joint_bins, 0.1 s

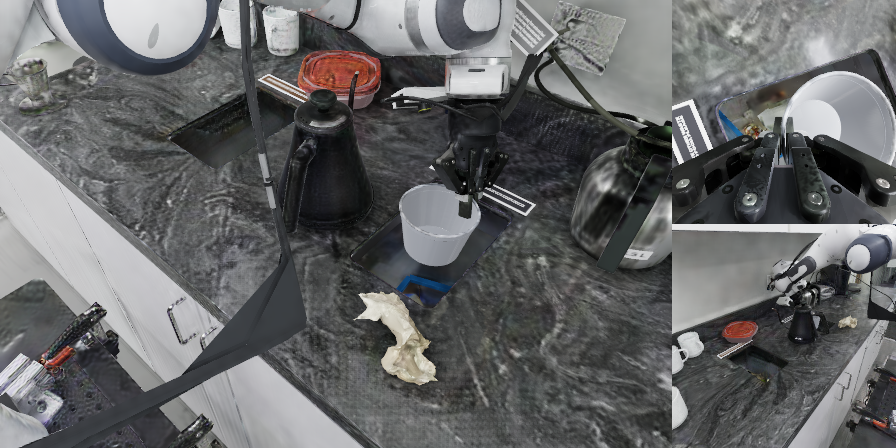R joints -1 54 -13 -66 -12 102 102, 660 -211 26, -34 -32 -88, -90 37 21, 6. Camera 117 -432 557, 52 47 -72, 67 -74 0

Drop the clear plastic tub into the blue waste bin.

128 128 128 127 128 128 128 12
